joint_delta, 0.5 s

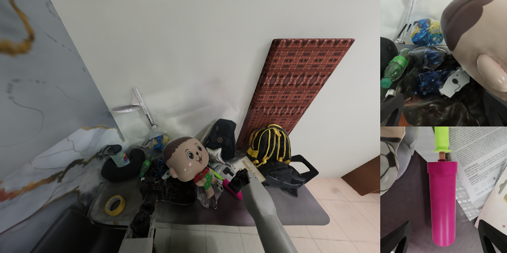R joints 4 -10 5 103 74 -54 79, 489 -238 114, 25 -1 -97, 66 -73 18, 75. L joints -31 3 4 -126 4 25 0, 445 255 249, 93 3 -36, 3 -100 0, 89. Torso joints -69. Base. Camera 153 60 878, 79 1 -61, 0 -100 0

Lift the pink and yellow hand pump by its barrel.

R472501502436540504539499 B500500500
